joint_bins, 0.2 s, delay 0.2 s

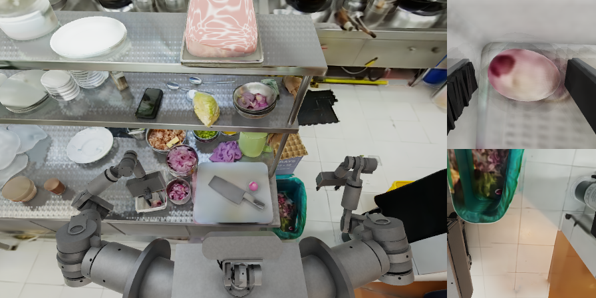R joints 120 -59 -71 -103 9 139 -8, 415 -545 -23, 1 -5 -100, 1 -100 5, 96. L joints 39 47 -45 -110 -92 114 88, 324 379 37, -37 -21 -91, -24 96 -13, 60. Camera -102 37 1184, 55 -1 -84, -1 -100 0

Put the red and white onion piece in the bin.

128 128 128 128 128 128 128 255 128 128 128 129 127 128 126 145
